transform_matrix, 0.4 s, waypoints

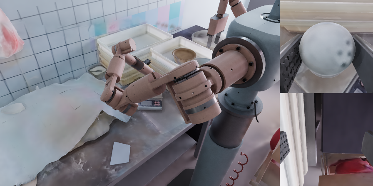R 428 -407 252, 1 1 -100, 4 -100 -1, 82. L 508 64 178, 0 -70 -71, -100 0 1, 49. Camera -238 761 898, 59 -48 -65, -63 -77 0
right matrix: 0.999 0.039 0.012 0.428 0.039 -0.999 0.015 -0.407 0.012 -0.014 -1.000 0.252; gripper: 0.082
left matrix: 0.005 -1.000 -0.004 0.508 -0.715 -0.001 -0.699 0.064 0.699 0.007 -0.715 0.178; gripper: 0.049

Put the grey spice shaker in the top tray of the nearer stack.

right matrix: 0.999 0.040 0.012 0.428 0.039 -0.999 0.015 -0.407 0.013 -0.015 -1.000 0.252
left matrix: -0.007 -1.000 0.003 0.513 -0.713 0.002 -0.701 0.061 0.701 -0.007 -0.713 0.280; gripper: 0.007
